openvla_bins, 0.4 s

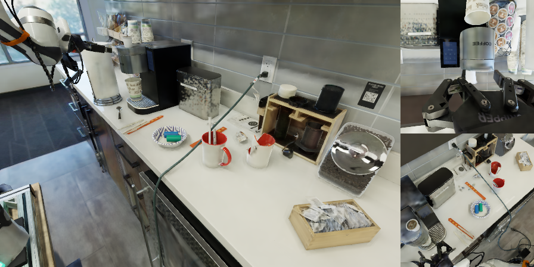R -435 -392 939, 64 -14 75, -73 -39 56, 64. Camera 515, 1 -84 -54

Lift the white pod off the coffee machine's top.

154 97 128 135 125 115 186
